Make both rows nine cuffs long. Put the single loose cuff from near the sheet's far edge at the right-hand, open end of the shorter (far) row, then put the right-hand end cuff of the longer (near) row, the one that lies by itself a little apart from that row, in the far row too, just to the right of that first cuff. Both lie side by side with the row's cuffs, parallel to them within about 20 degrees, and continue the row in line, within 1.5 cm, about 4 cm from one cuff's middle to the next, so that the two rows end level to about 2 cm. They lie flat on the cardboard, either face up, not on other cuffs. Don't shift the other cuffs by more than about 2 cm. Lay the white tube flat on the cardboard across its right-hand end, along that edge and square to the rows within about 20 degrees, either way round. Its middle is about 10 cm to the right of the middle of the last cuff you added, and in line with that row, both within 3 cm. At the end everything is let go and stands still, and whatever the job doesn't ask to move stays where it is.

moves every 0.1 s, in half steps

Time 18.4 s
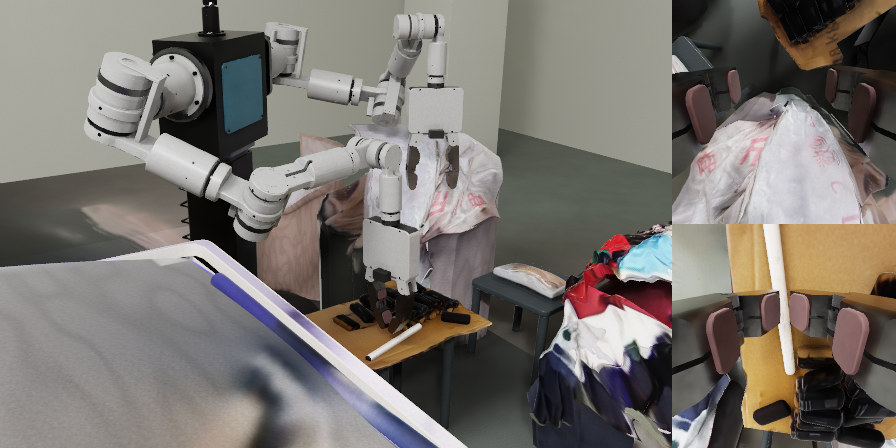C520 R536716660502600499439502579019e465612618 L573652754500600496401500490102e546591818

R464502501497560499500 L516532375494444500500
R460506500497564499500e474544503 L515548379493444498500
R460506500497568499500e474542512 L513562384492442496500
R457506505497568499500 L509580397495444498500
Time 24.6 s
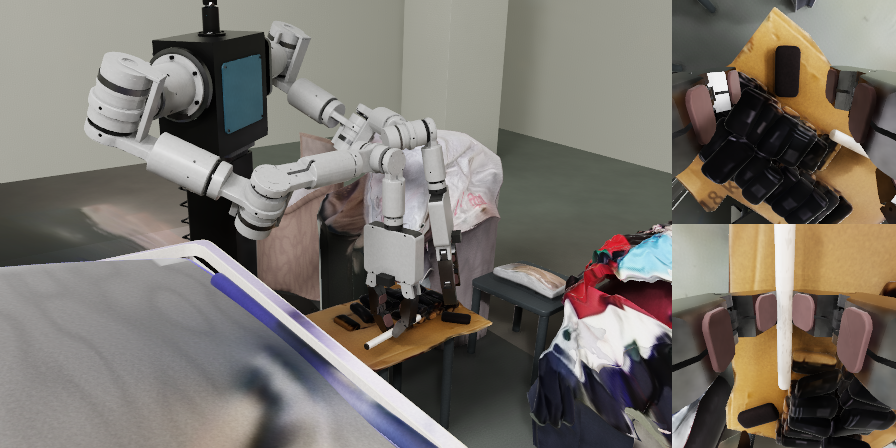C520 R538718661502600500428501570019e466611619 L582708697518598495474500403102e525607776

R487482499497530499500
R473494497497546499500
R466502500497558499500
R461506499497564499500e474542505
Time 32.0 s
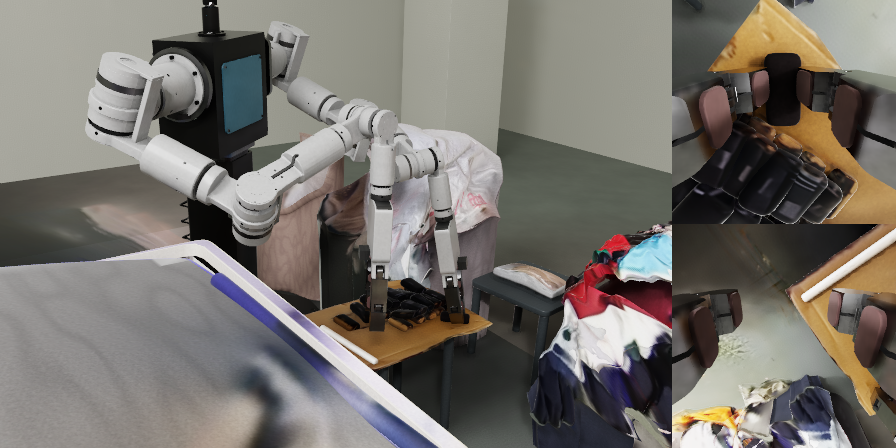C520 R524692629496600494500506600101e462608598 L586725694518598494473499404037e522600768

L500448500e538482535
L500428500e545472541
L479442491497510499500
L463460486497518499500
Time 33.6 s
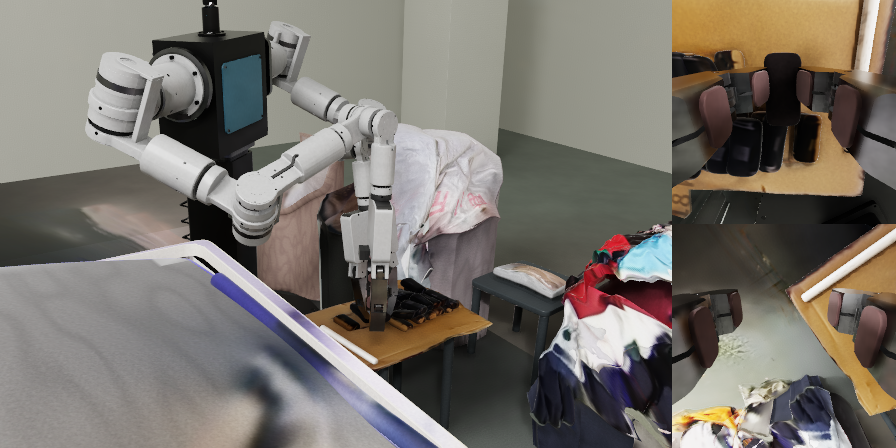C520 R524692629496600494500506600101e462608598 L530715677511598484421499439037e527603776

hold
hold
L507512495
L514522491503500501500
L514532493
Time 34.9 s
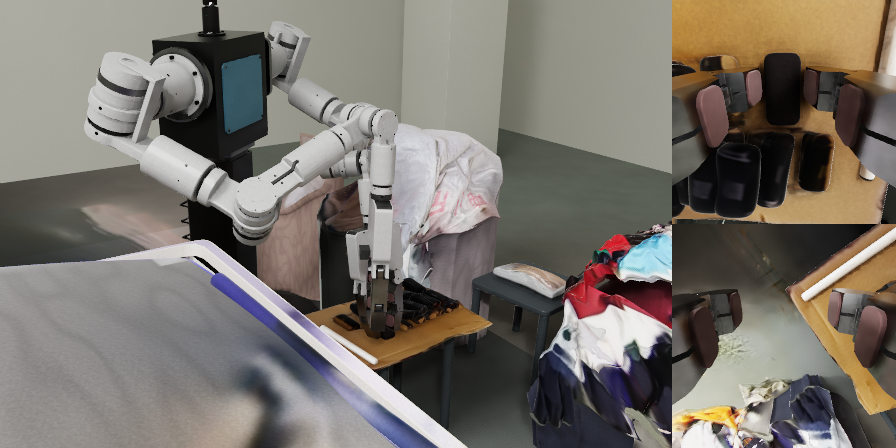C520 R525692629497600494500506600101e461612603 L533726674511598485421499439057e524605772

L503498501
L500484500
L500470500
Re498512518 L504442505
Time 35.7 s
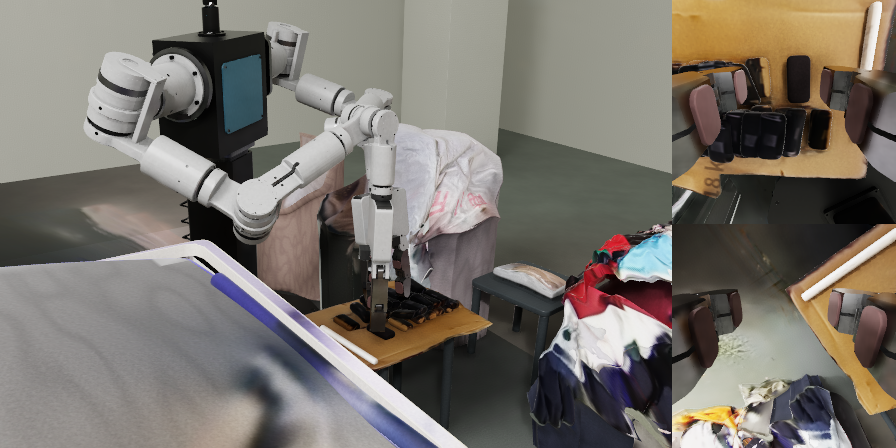C520 R524692629497600494500506600101e461615606 L538703683510598485419499441097e534594781

R489506523502490499500 L560438580503508503511
R476510551504480499500 L565444585503508503500
R466514575504470499500e485536533 L565446585505506502500
R457520597504462499500e483540540 L565446585504506500500
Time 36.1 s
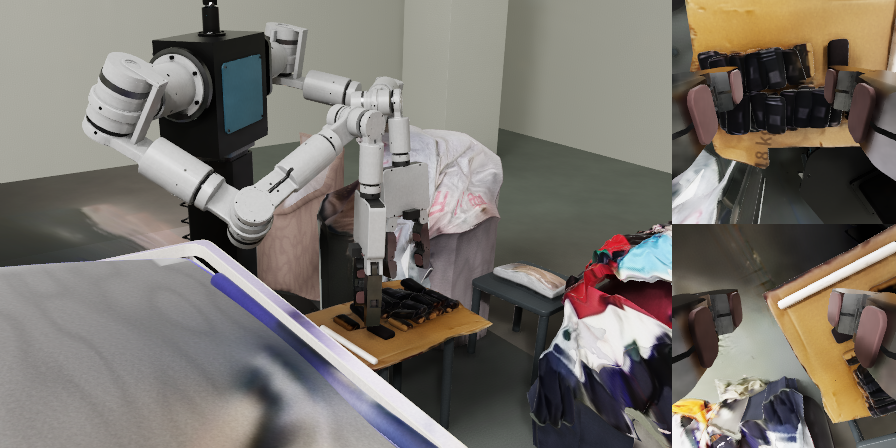C520 R519694642498600496482504598101e458620610 L552691701507599488416499446102e542588795

R452524612504458499500 L564448587503508503500
R451524614506454498500 L559452578503506503500
R449522617506454498500 L553456568503504501500
R460534604504464499500 L537470548503504501500e508492533
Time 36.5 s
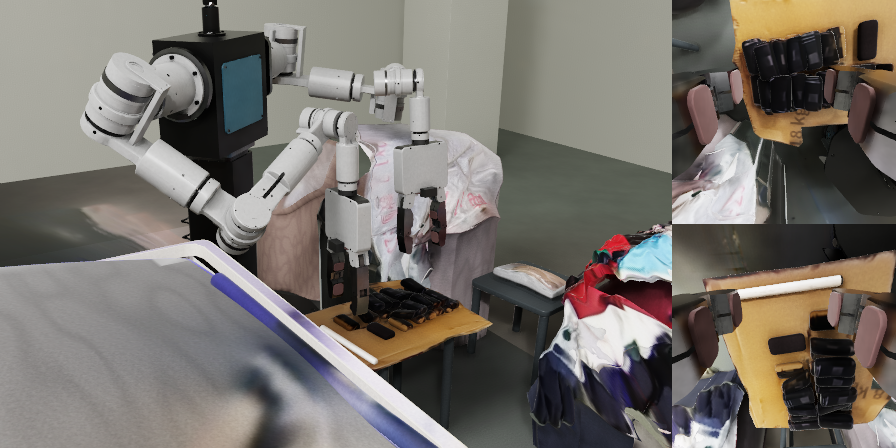C520 R508700666500600499451501587101e456625618 L563681717505599490413499450102e547583807

R469544595504472499500e495508527 L521480528e504498518
R480552578502482499500e499504520 L507492514
R492558558500490500500
R496546542
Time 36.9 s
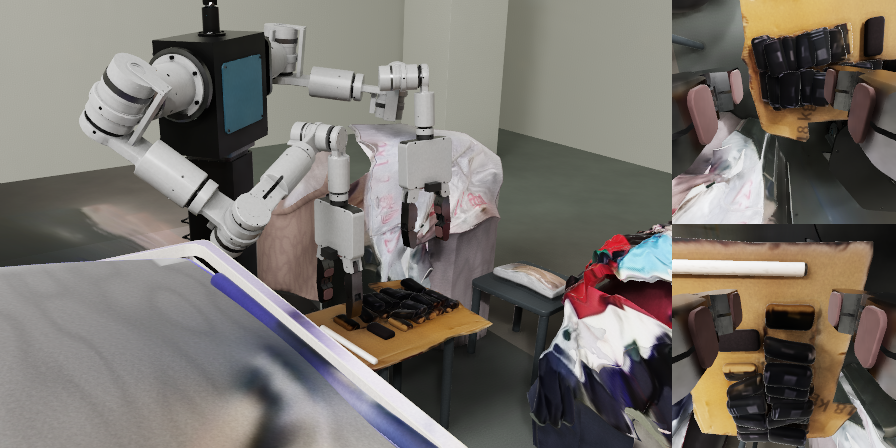C520 R504712682500600500440500580101e455627623 L565680720505599491413499450102e547582809

R500532528
R501514515e503496501
R501502504e506494493
R505496496
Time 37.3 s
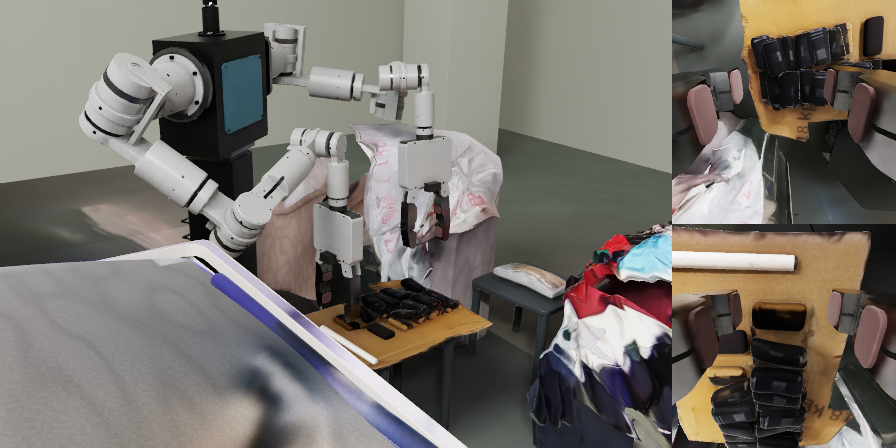C520 R503715685499600501440499580101e455627624 L565680720505599491413499450102e547582809

R504496499
R504498500
R504496500
hold
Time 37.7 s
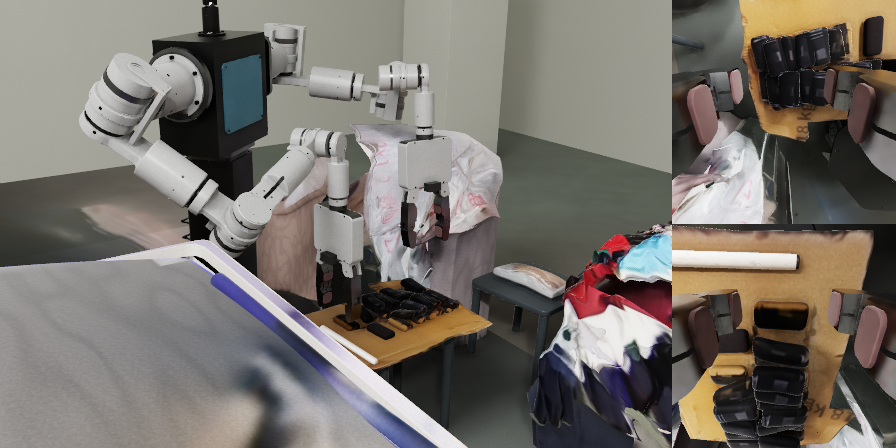C520 R504715685500600500440500580101e455627624 L565680720504599491413499450102e547582809

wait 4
R503512501
R506526500
R508536499
R506544498
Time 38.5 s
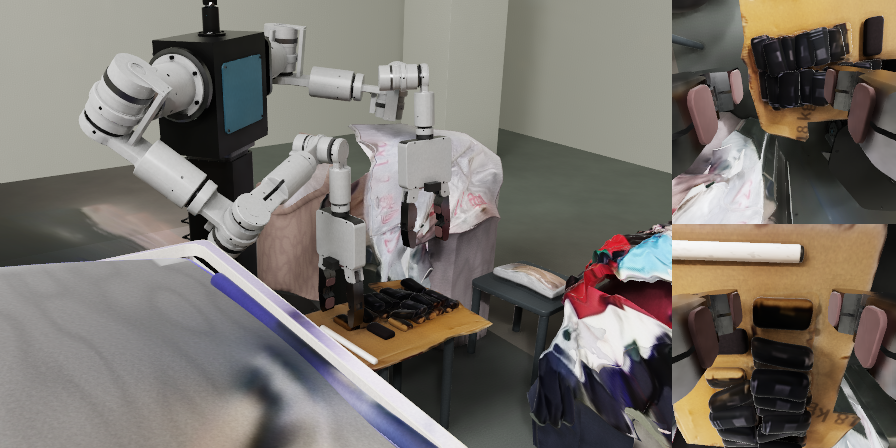C520 R506720685500600501440500580101e454628624 L565680720504599491413499450102e547582809

R502538499e502496489
R499530498e506492487
R502516495
R501508497
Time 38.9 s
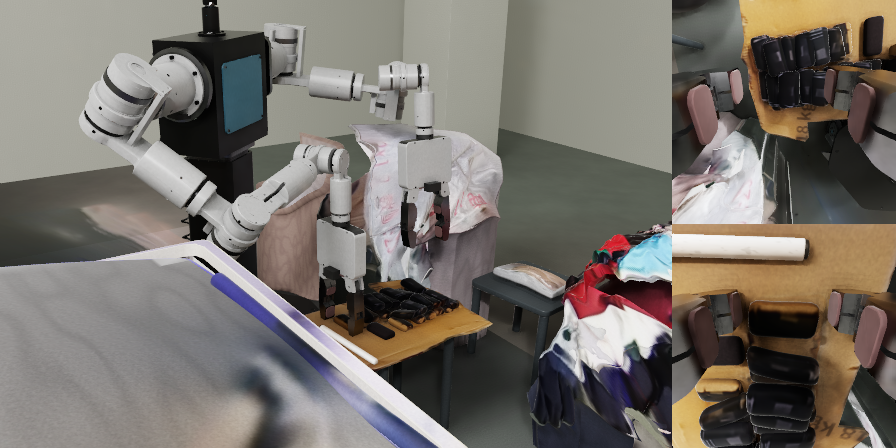C520 R506726685500600501440500580101e454628623 L565680720504599491413499450102e547582809

R500504500499500498473
R500500500499500498473
Re505494496
hold
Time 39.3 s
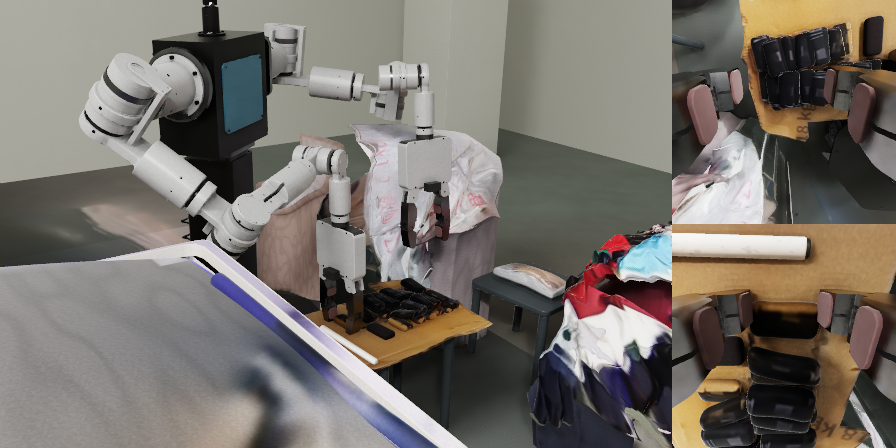C520 R506726685501600500440501580075e454627622 L565680720504599491413499450102e547582809

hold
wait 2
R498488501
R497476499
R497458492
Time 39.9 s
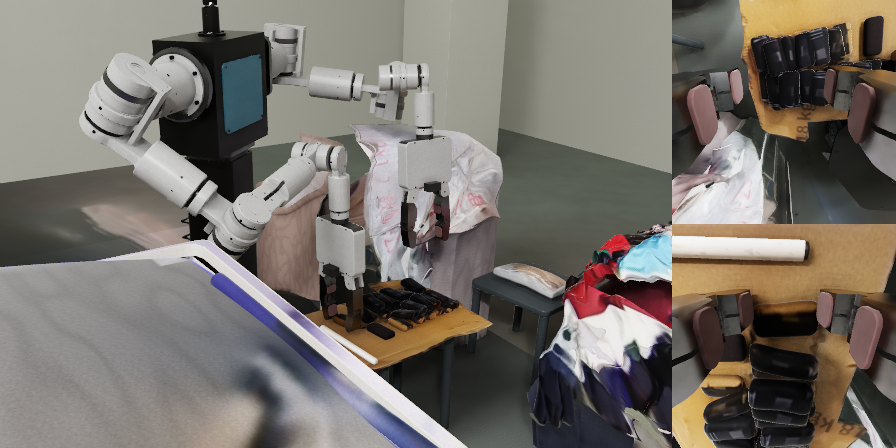C520 R506724685501600500440501580075e455627622 L565680720504599491413499450102e547582809

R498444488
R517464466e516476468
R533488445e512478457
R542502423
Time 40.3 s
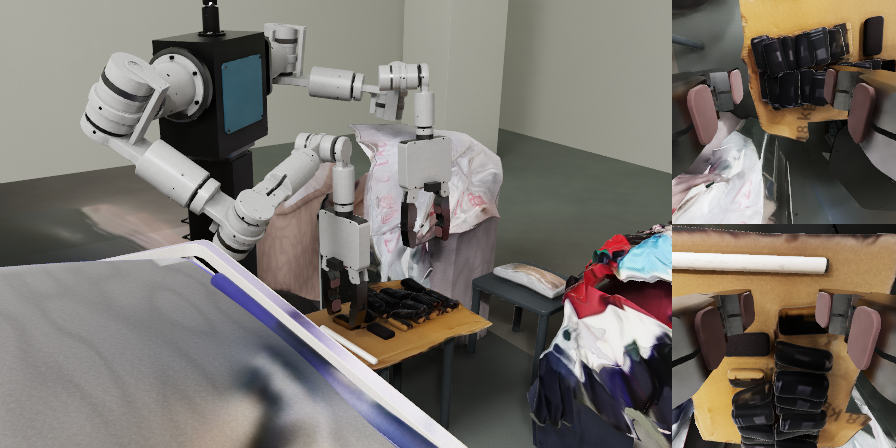C520 R508716677501600500439501580075e457623616 L565680720504599491413499450102e547582809

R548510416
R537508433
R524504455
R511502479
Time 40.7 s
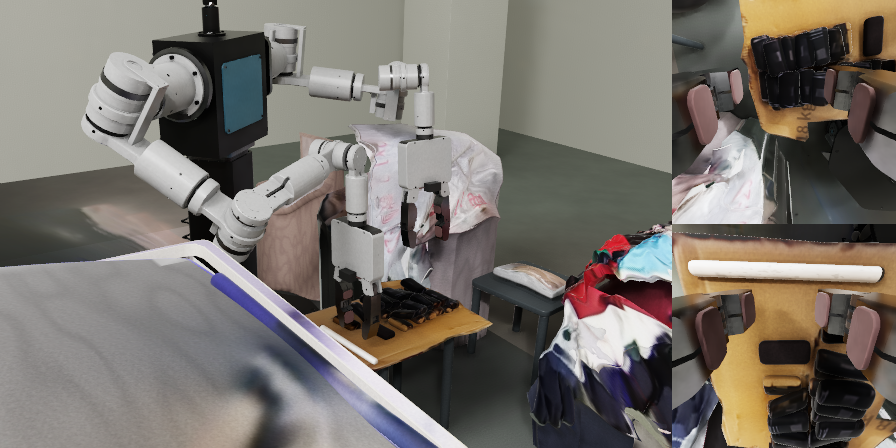C520 R516718663501600500440501580074e457621608 L565680720504599491413499450102e547582809

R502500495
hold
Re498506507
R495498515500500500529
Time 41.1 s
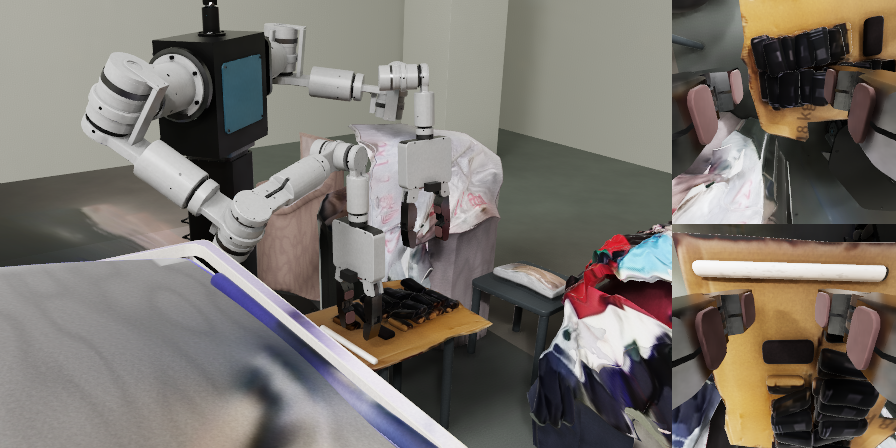C520 R517718663502600500440501580084e457621609 L565680720504599491413499450102e547582809

R488498530501498502529e506500517
R481496552500492500508
R474494569500490500500
R471492577500488500500
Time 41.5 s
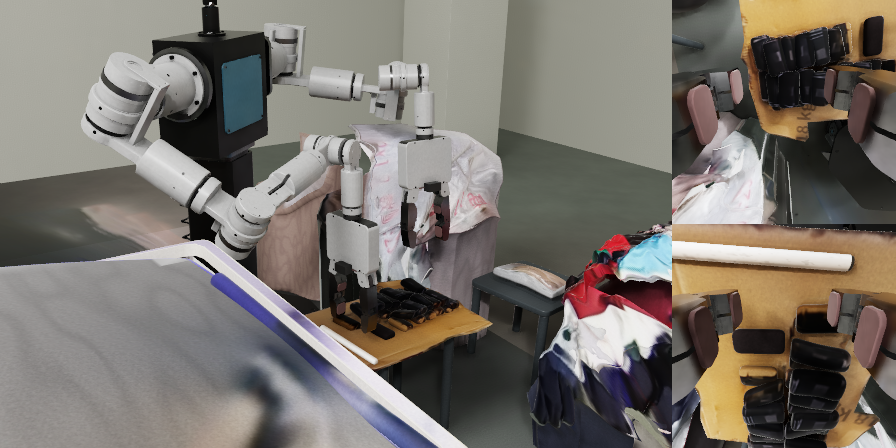C520 R512717675501600500436500577101e458621615 L565680720504599491413499450102e547582809

R471492577500488500500
R478496557500492500500
R487496539500494500500
R492498518
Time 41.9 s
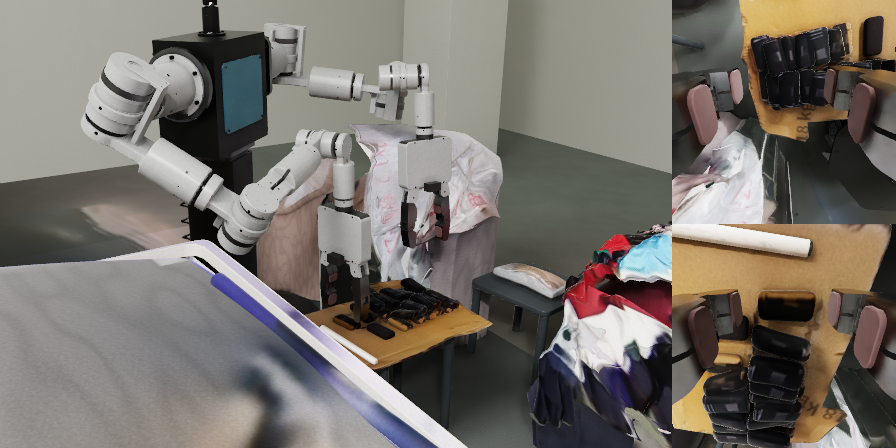C520 R508716686501600501432500573101e459621622 L565680720504599491413499450102e547582809

R498500505
hold
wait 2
R499510498500502500500
R499520498500506500500
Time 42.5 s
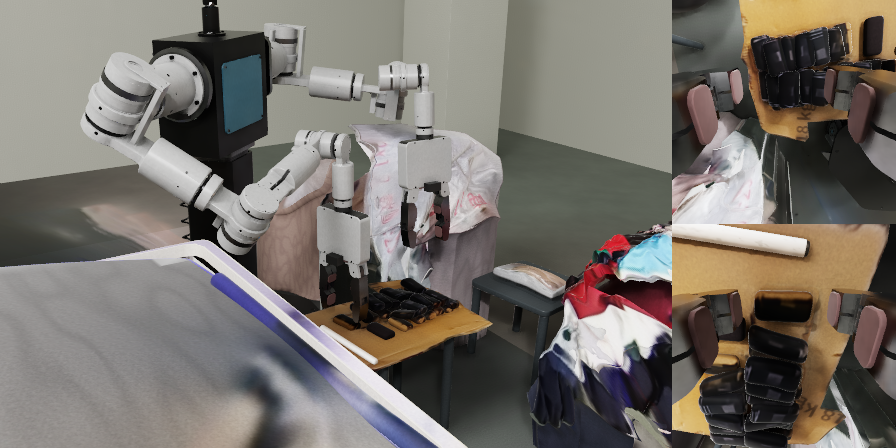C520 R507717686501600500432500573101e459622622 L565680720504599491413499450102e547582809

R499532496500506500500
R499540496500504500500
R497534497
R497526497
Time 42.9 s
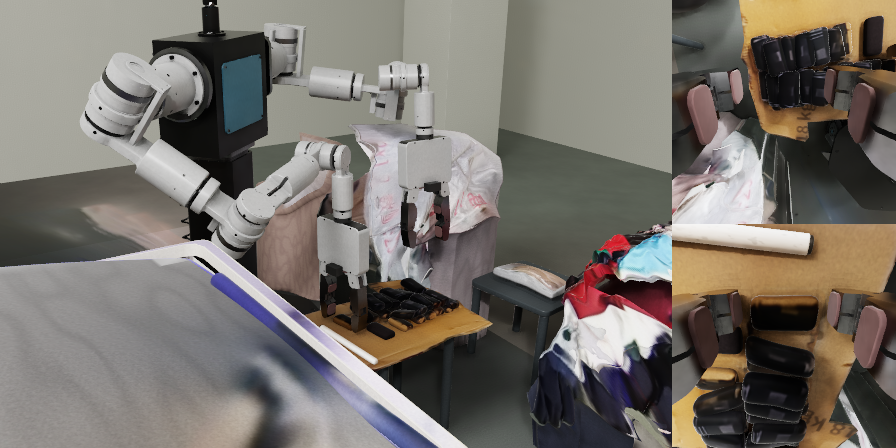C520 R507724686501600500434500575101e457624622 L565680720504599491413499450102e547582809

R499516498
R500508500e505492492
R500504500500500500472e508490493
R502502495500502500472
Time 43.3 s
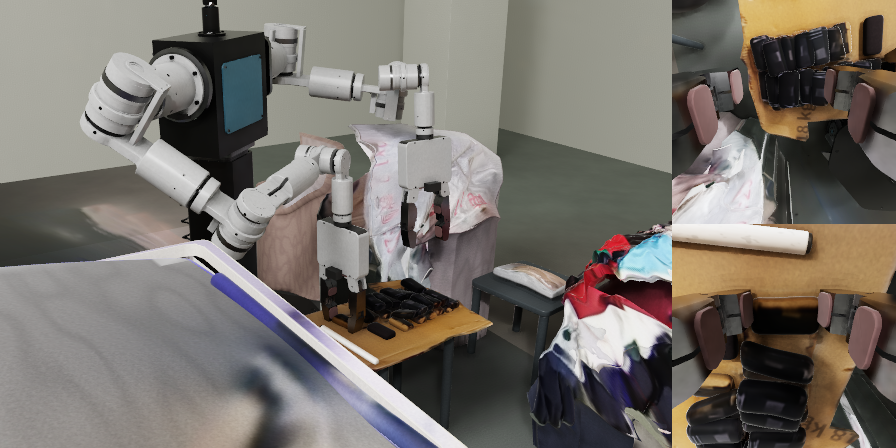C520 R507726686500600500434500575076e457624621 L565680720504599491413499450102e547582809

R499500498
hold
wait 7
R500492500
R500482500
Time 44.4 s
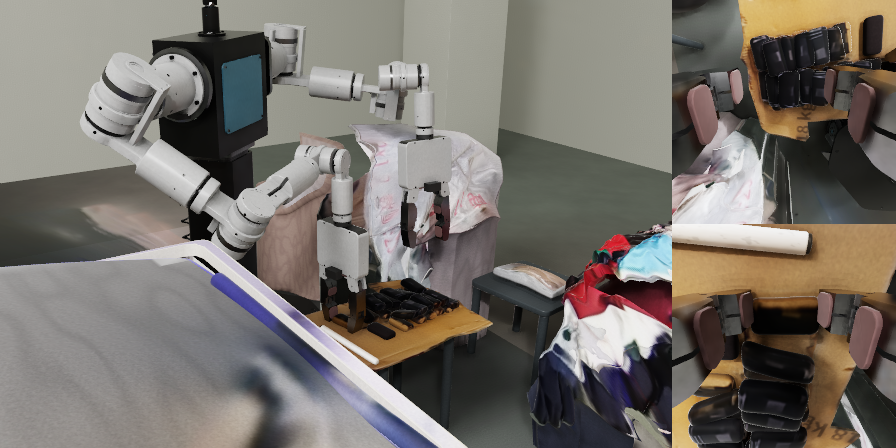C520 R507725686500600500435500576073e457624621 L565680720504599491413499450102e547582809

R499468498
R497456497
R503460486
R512468474499502498500
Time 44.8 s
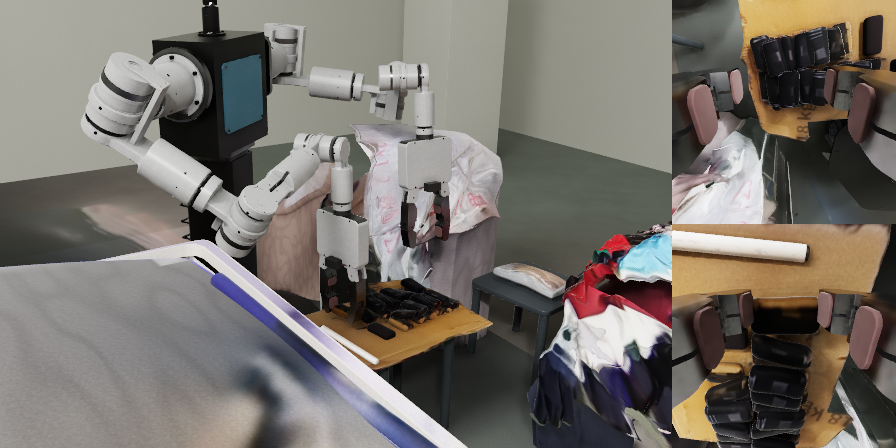C520 R507718685501600501435500576073e459622620 L565680720504599491413499450102e547582809

R526486454499504498500
R537502439500506500500
R543508431498508501500
R543508433500506500500
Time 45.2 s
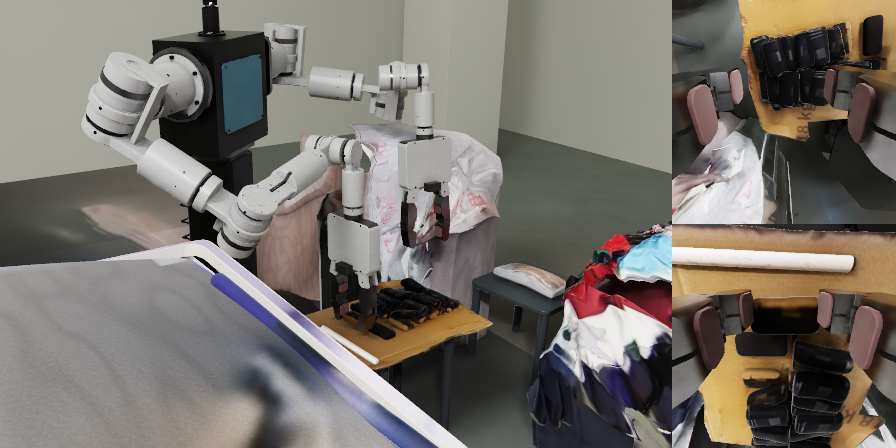C520 R515717670501600499438501579073e459620613 L565680720504599491413499450102e547582809

R531506450500504500500
R521504465499504498500
R509502484e494508500
R500500496e496508508
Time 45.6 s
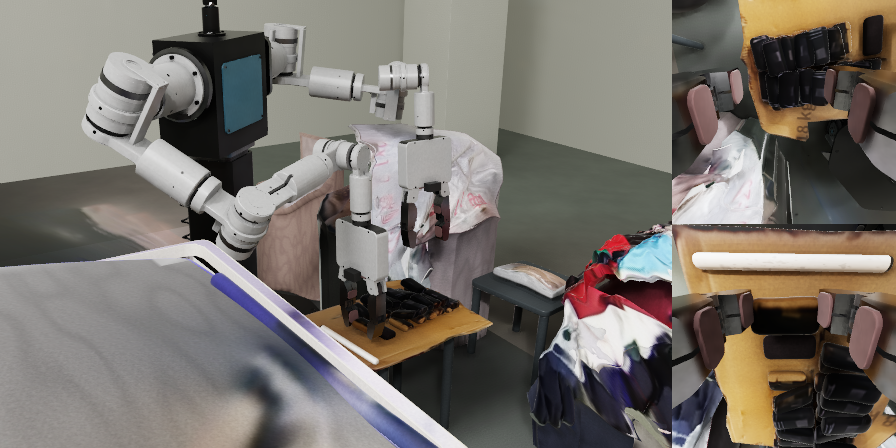C520 R519718664502600499440502580073e458619610 L565680720504599491413499450102e547582809

hold
hold
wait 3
R504512505
R508524510501500502500
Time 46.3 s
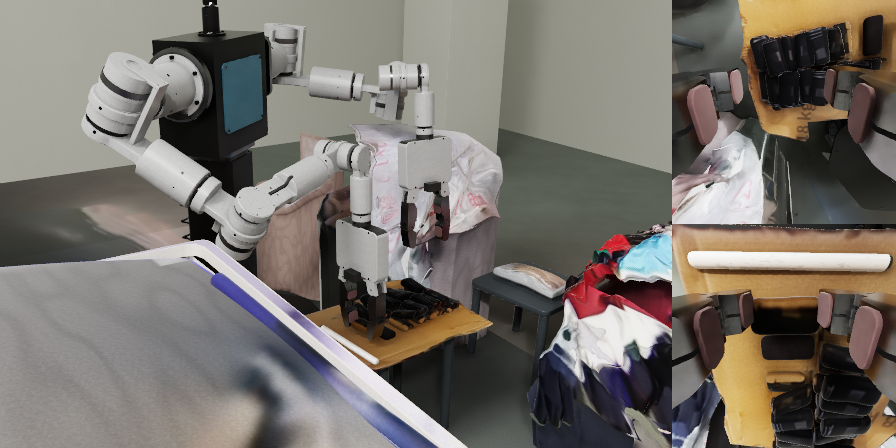C520 R519718664502600500440501580073e458620610 L565680720504599491413499450102e547582809

R508530510
R509532507
R513518512
R517506517
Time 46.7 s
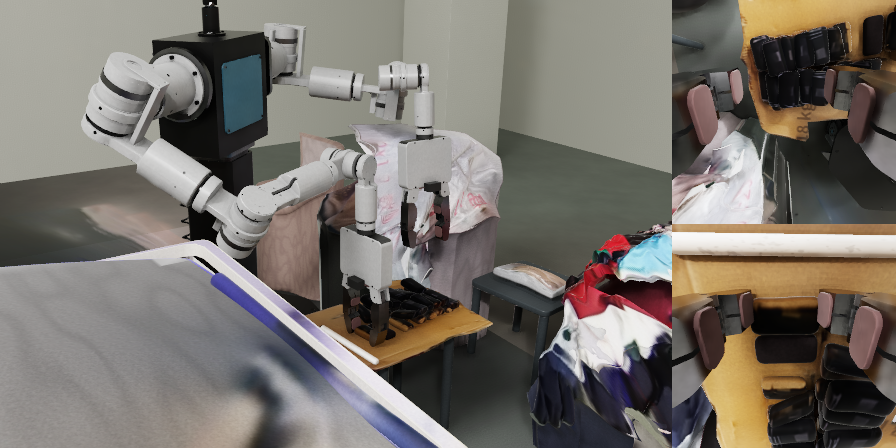C520 R521724667500600500440500580073e459620614 L565680720504599491413499450102e547582809

R522502520
R523500517
R521498516
R519498516
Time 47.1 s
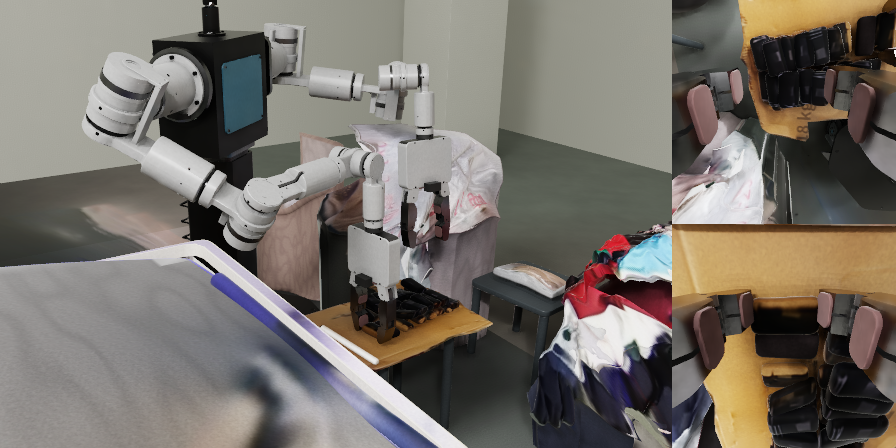C520 R526724670501600500440501580073e462618620 L565680720504599491413499450102e547582809

R510504509
R501508504
R498506501500500500516
R500502500500500500516
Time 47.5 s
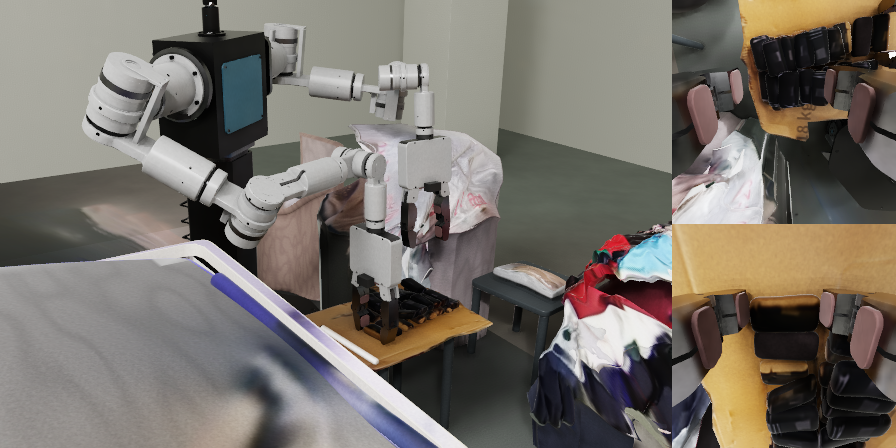C520 R527725672501600500440501580084e462617622 L565680720504599491413499450102e547582809

hold
R500498500
R499486498
R497474499
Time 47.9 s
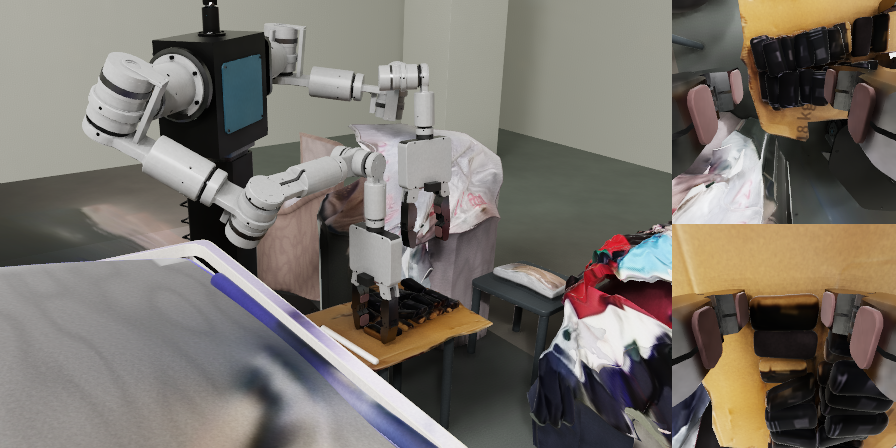C520 R527724672501600500440501580088e463616621 L565680720504599491413499450102e547582809

R497450499
R497432497
R492422496499500503516
R483418495497500503515e511480502
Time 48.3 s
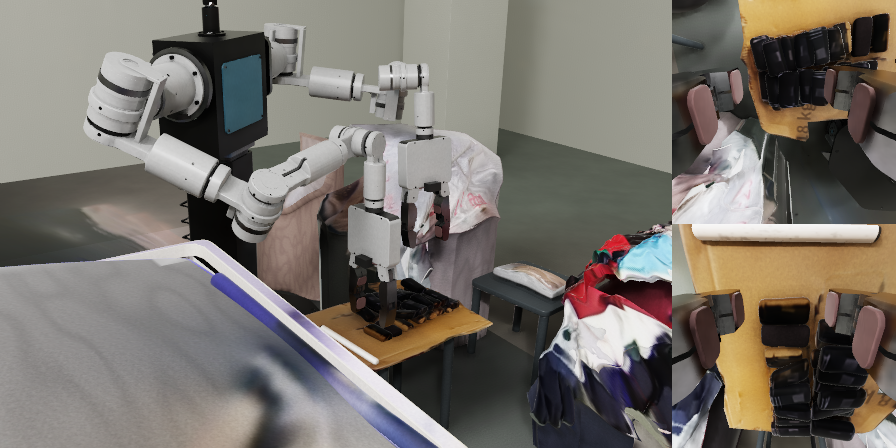C520 R525709670499600499440500580099e465612619 L565680720504599491413499450102e547582809

R477420496497500503500e508486505
R471424502498500505500
R481446501
R489466500
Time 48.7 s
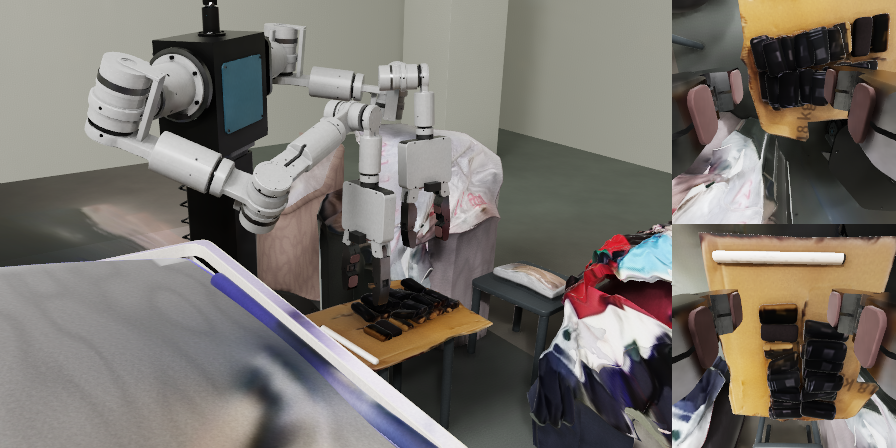C520 R520696670497600497440500580101e467609620 L565680720504599491413499450102e547582809

R495484498
R502496499
hold
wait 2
R499516496500500500460
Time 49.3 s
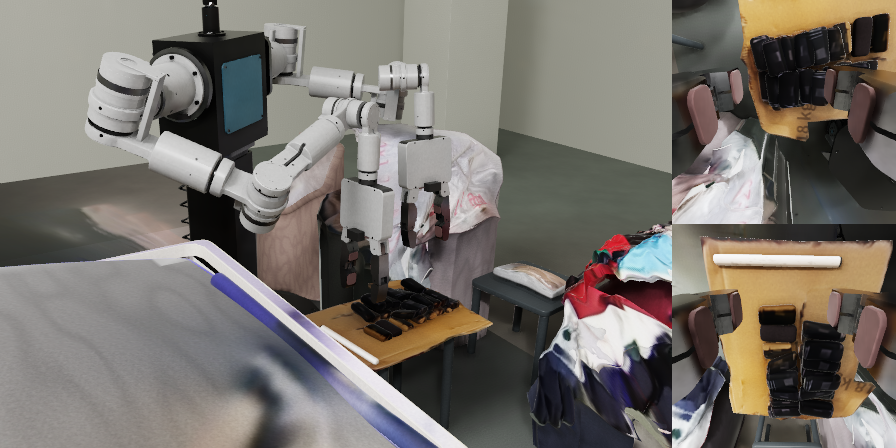C520 R519695670497600497440500580083e467609619 L565680720504599491413499450102e547582809

R500534494500500500460
R500566487501498497470
R499592481502496495474
R496596478503498497507
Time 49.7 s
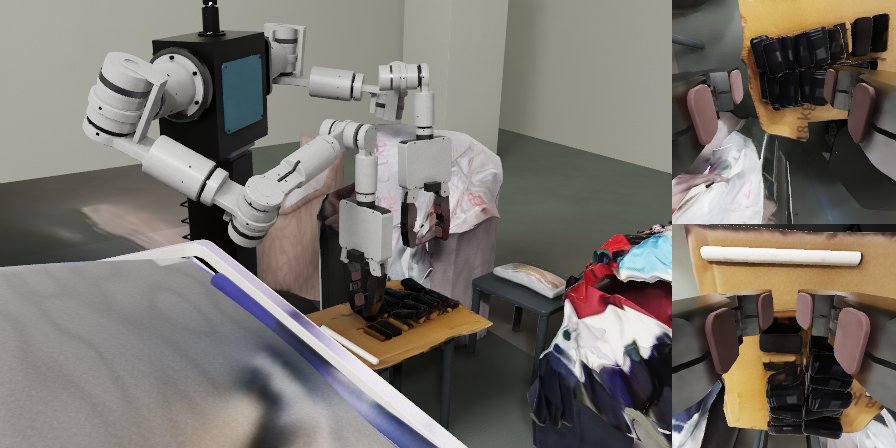C520 R520707668499600499439501579035e463615616 L565680720504599491413499450102e547582809

R496590482501498497500
R496570489e473534497
R496552495
R501538502
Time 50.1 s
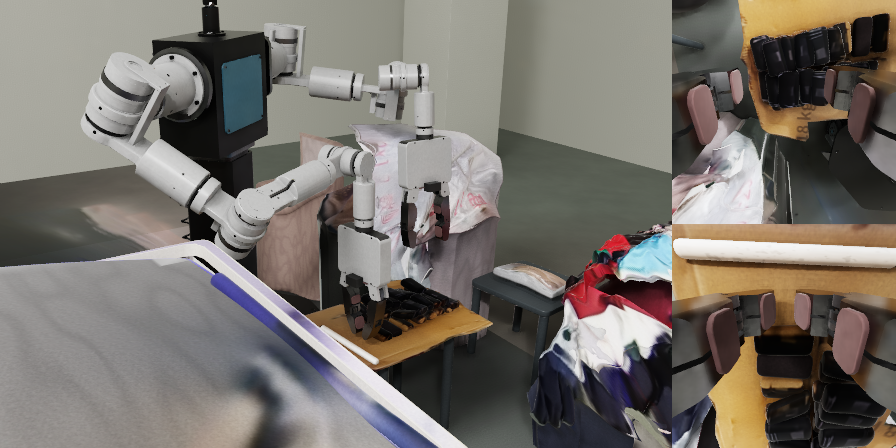C520 R520723666500600499438501579031e458622615 L565680720504599491413499450102e547582809

R506530504
R509516507
R510504509
R512500510
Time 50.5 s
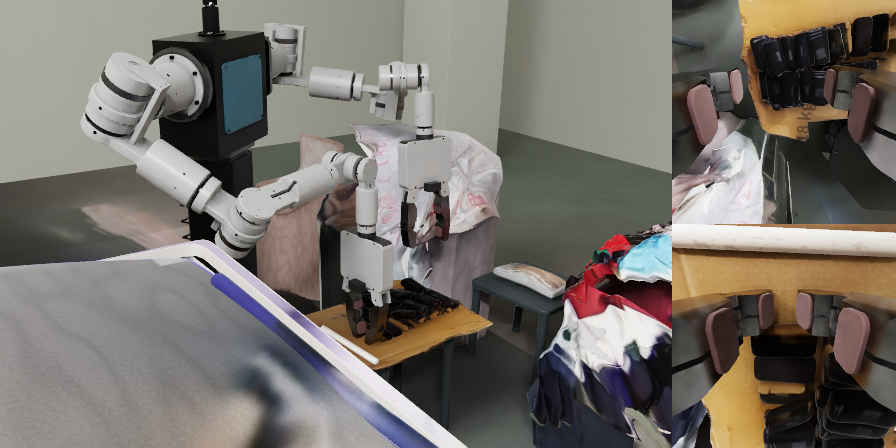C520 R522727667500600499438501579034e458622617 L565680720504599491413499450102e547582809

R512500510
R503488501
R492476495
R492458495
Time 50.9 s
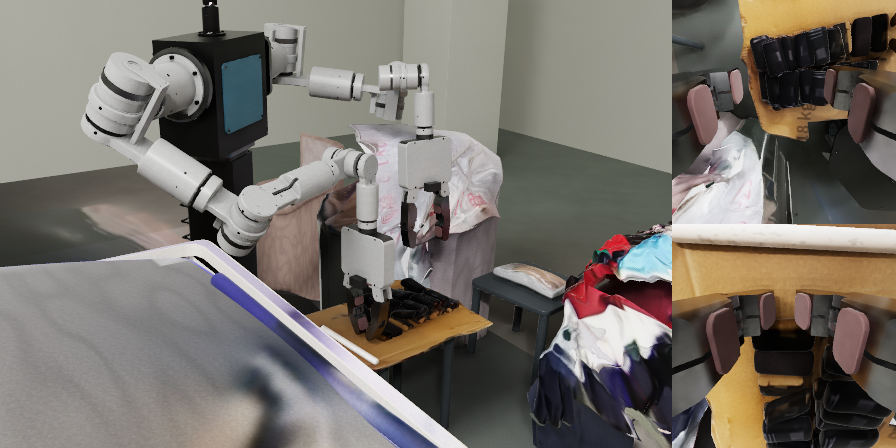C520 R522723668501600499438501578032e459621618 L565680720504599491413499450102e547582809

R496444495
R498422501501500502540
R496406506499502503540
R498406511497504503540
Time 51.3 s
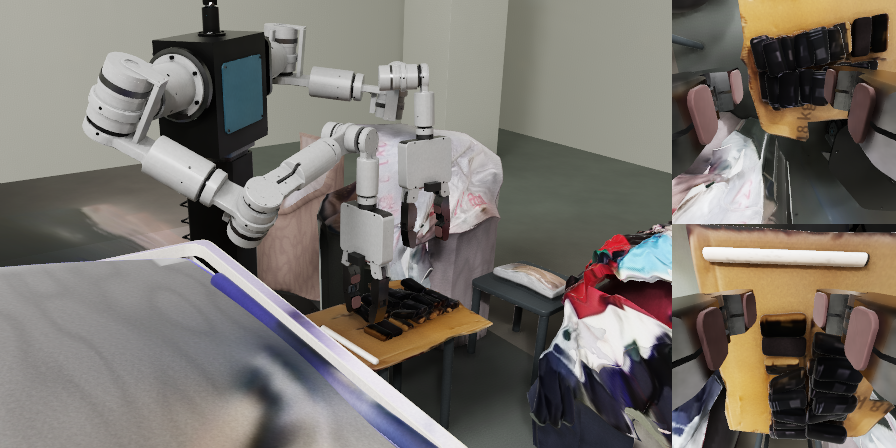C520 R520709667499600498439501579072e462616617 L565680720504599491413499450102e547582809

R497414514497504503530
R500438511498504501510
R501462508498502501500
R499482503
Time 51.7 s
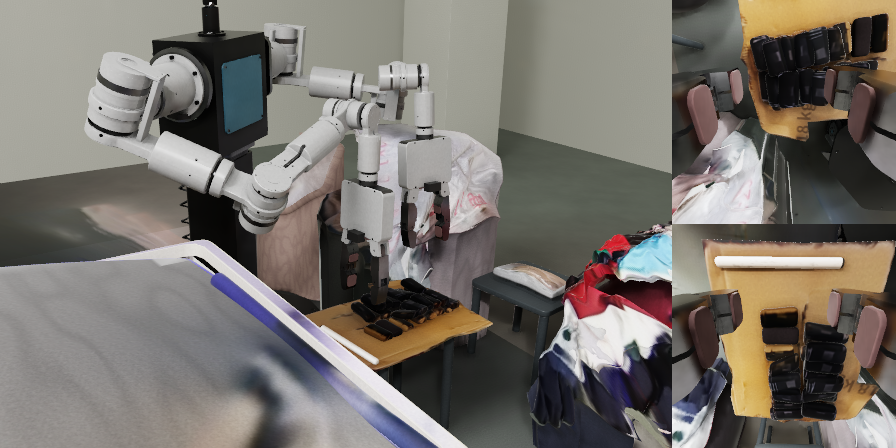C520 R519695669497600496441501580101e467609620 L565680720504599491413499450102e547582809

R501496502
hold
hold
R501516497502500499460
R501534497502500499460
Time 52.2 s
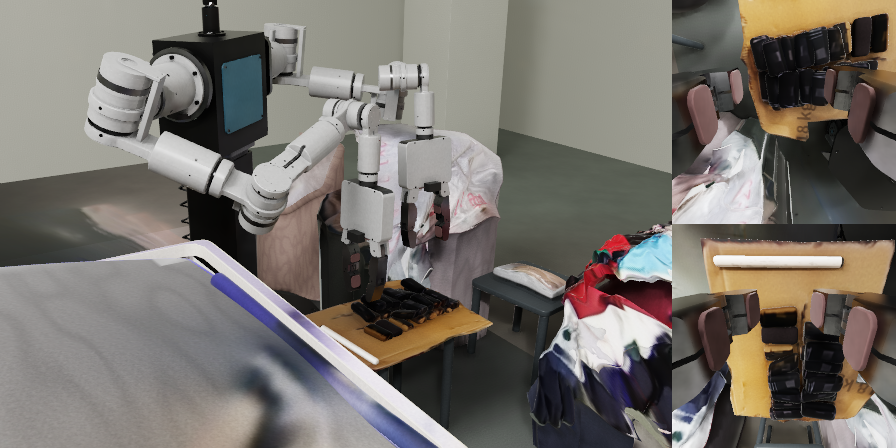C520 R519696670497600497441500581062e466611620 L565680720504599491413499450102e547582809

R501566491503500497469
R501592487505498496473
R498596484503500497506
R498590484503500497500
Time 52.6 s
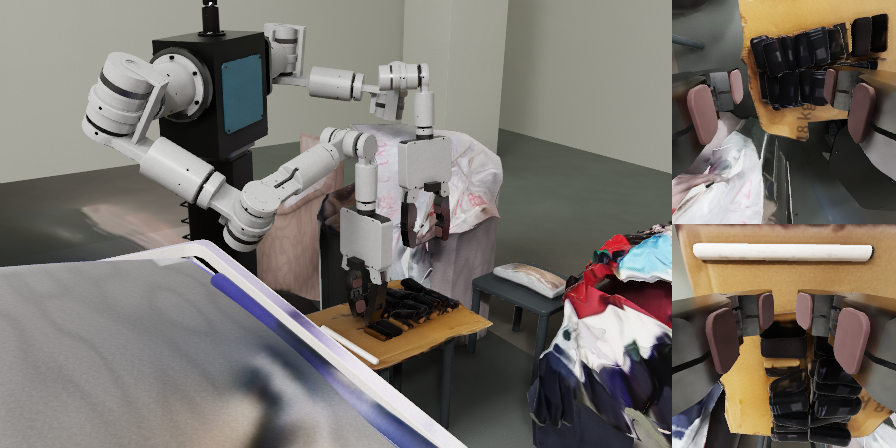C520 R520712668500600500441500580034e461618616 L565680720504599491413499450102e547582809

R497572492
R499554496
R503538501
R505528507
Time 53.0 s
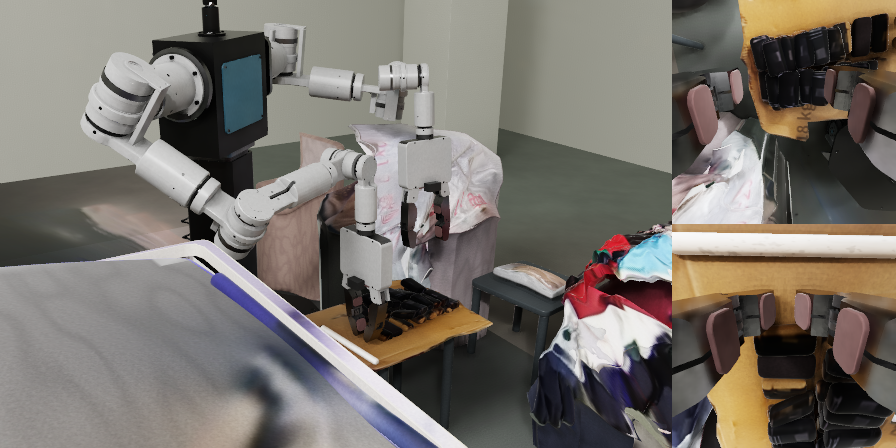C520 R521725667501600501440500580032e457623616 L565680720504599491413499450102e547582809

R510516509
R512504510
R513500512
R513500512
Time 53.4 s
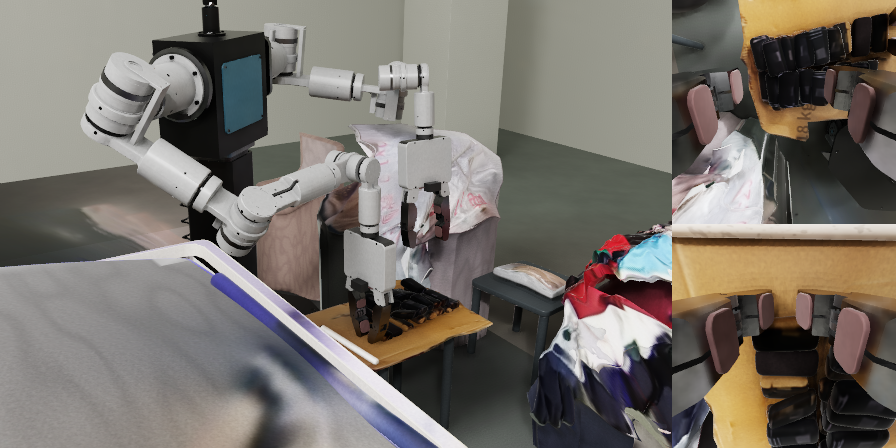C520 R524727669501600500440500580034e458622619 L565680720504599491413499450102e547582809

R509500507
R505498502
R502500499
R500500500
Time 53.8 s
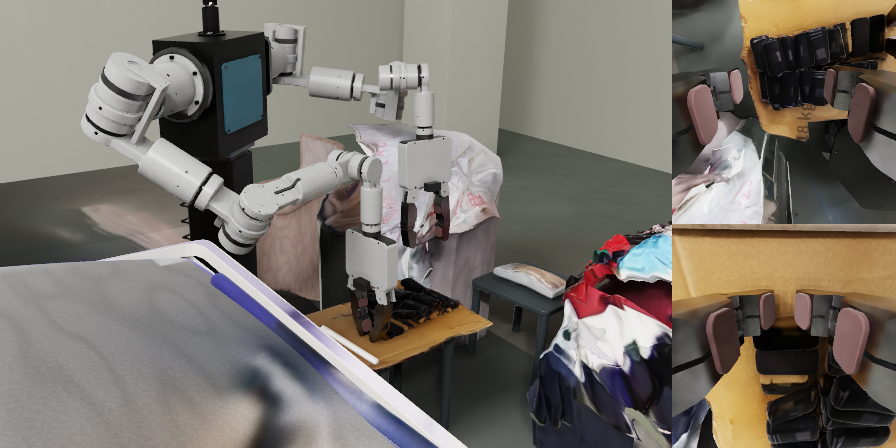C520 R525727669501600500440500580032e459621620 L565680720504599491413499450102e547582809

R494488496
R490478491
R491458493
R493442492
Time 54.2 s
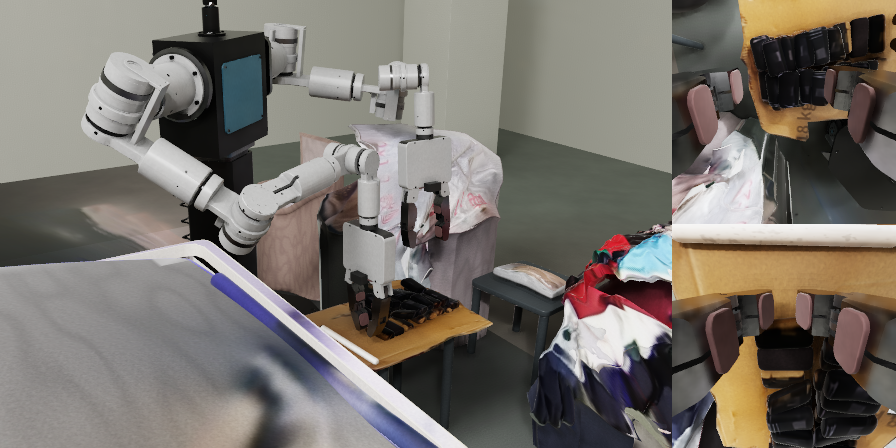C520 R523722669501600500440500580034e459621618 L565680720504599491413499450102e547582809

R490422495498500501540
R483408495497500503540
R482408496497500503540
R480414499497500503529
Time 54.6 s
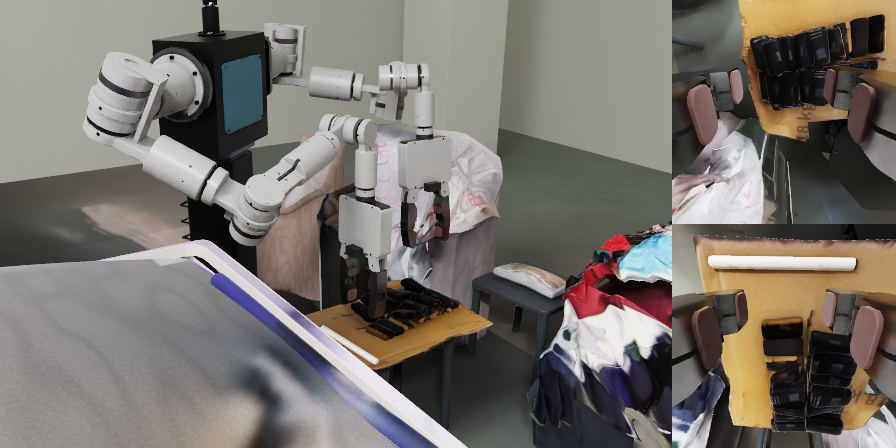C520 R518702667498600498440500580096e463614616 L565680720504599491413499450102e547582809

R487440500499500503509
R494462500
R496482501
R500496500
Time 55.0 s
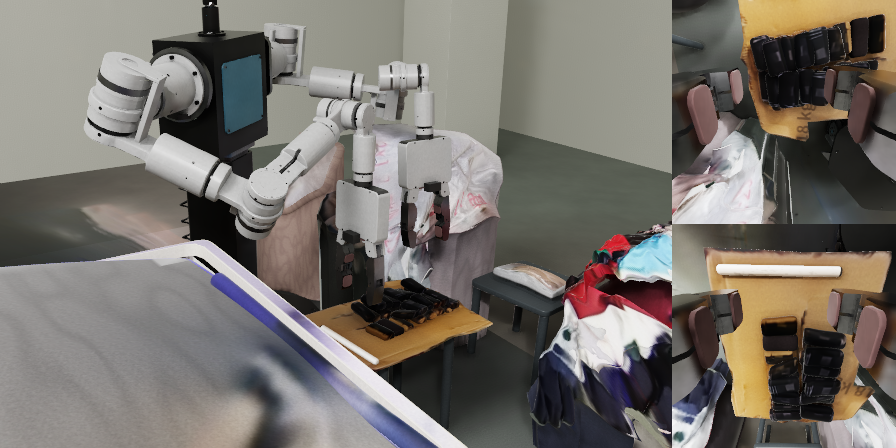C520 R516694667497600498440500580101e465611616 L565680720504599491413499450102e547582809

hold
hold
hold
hold
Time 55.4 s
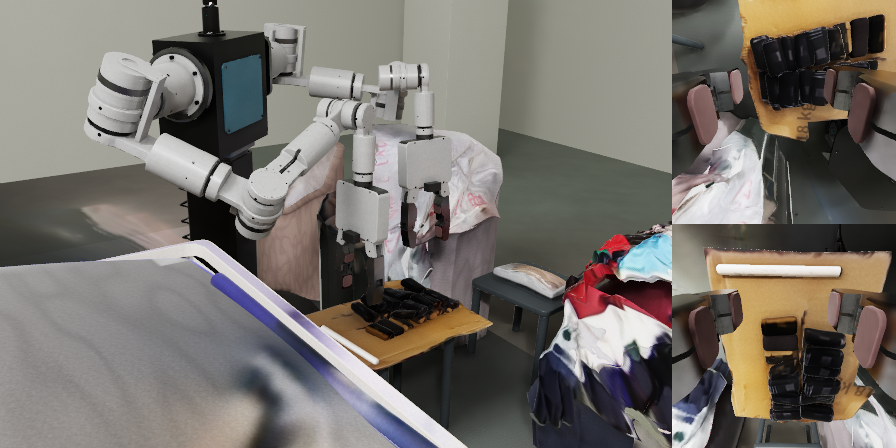C520 R516694667497600498440500580101e465611616 L565680720504599491413499450102e547582809

hold
hold
hold
hold
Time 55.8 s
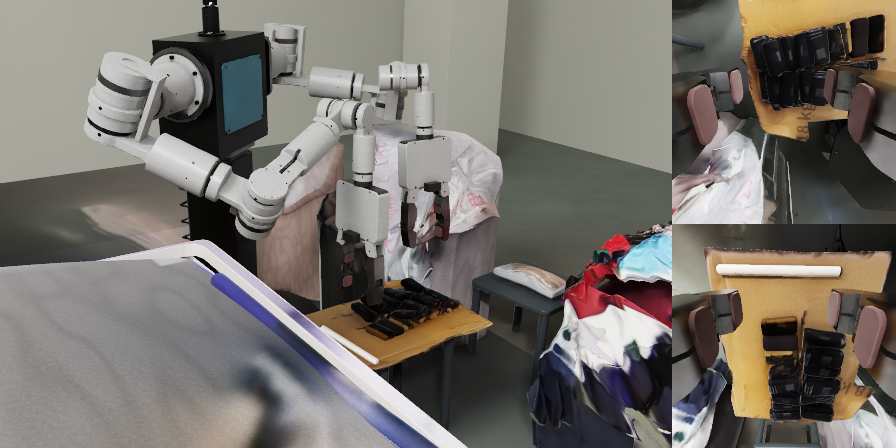C520 R516694667497600498440500580101e465611616 L565680720504599491413499450102e547582809

hold
hold
hold
hold
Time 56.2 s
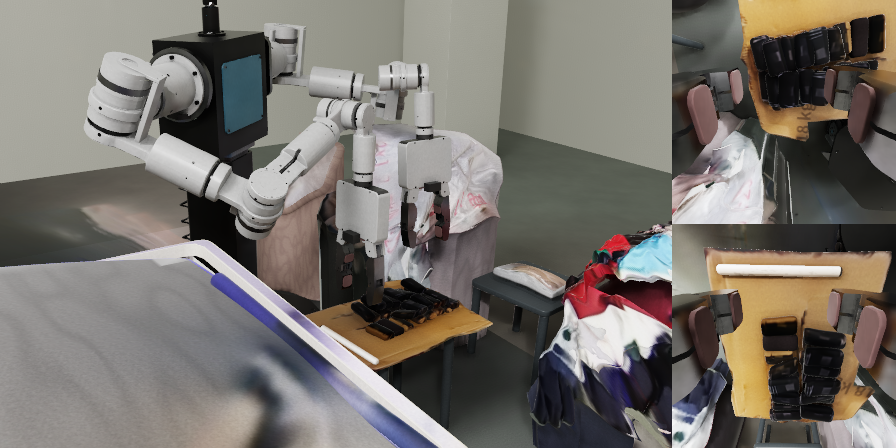C520 R516694667497600498440500580101e465611616 L565680720504599491413499450102e547582809

done
